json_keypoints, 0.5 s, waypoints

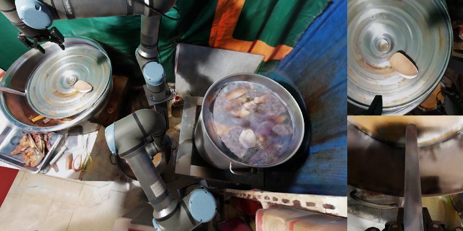R -74 116 468, 53 10 -84, -19 98 0, 24. L -401 466 1158, 1 5 -100, 99 -11 1, 80. Camera -84 -218 1749, 12 34 -93, 94 -33 0
{"right": {"points": [-137.6, 104.0, 568.9, -69.9, 94.4, 467.9, -78.4, 137.6, 467.7]}, "left": {"points": [-402.7, 460.3, 1277.6, -351.5, 460.8, 1158.0, -451.1, 472.1, 1157.5]}}

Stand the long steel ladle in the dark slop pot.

{"right": {"points": [-137.4, 103.7, 564.6, -72.2, 106.1, 463.4, -76.1, 125.8, 463.3]}, "left": {"points": [-402.4, 460.6, 1277.6, -351.4, 461.3, 1157.9, -451.2, 471.6, 1157.5]}}
